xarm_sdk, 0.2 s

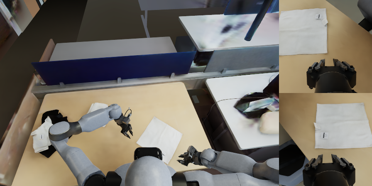R 228 -261 82, 25 36 -90, 82 -57 1, 31. L 395 90 84, -24 -35 -91, -83 56 0, 30. Camera -89 29 1219, 64 -1 -77, 0 -100 0
right.set_servo_cartesian([227.5, -261.1, 82.5, 179.7, -26.3, 55.7])
right.set_gripper_position(292)
left.set_servo_cartesian([395.2, 90.4, 84.3, 179.9, -24.9, -124.2])
left.set_gripper_position(280)

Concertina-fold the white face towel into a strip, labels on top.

right.set_servo_cartesian([227.8, -223.6, 73.8, 180.0, -26.8, 55.8])
right.set_gripper_position(281)
left.set_servo_cartesian([380.0, 63.5, 72.5, 179.8, -25.0, -124.5])
